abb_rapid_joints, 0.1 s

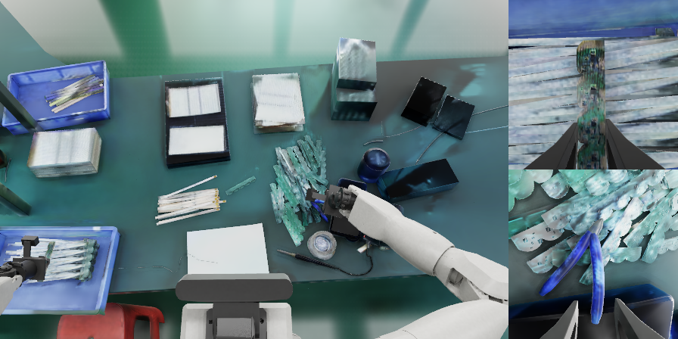R joints -62 -64 91 100 -20 -39 28, 575 -305 96, 36 11 -92, 91 -25 33, 29. L joints 31 100 -81 -94 87 12 7, 371 679 86, 48 -2 -88, -6 -100 -2, 22. Camera 32 -32 1368, 47 0 -88, -1 -100 0
T_ROB_R: MoveAbsJ [-61.8,-64.4,91.2,100.3,-19.5,-38.6,27.9], vmax, fine, tool0;
T_ROB_R: g_MoveTo 29.0;
T_ROB_L: MoveAbsJ [31.0,99.7,-80.6,-94.1,86.9,11.6,7.2], vmax, fine, tool0;
T_ROB_L: g_MoveTo 21.9;

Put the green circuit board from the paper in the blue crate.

T_ROB_R: g_MoveTo 30.0;
T_ROB_L: MoveAbsJ [30.8,98.9,-80.8,-93.1,86.2,11.1,7.9], vmax, fine, tool0;
T_ROB_L: g_MoveTo 15.8;
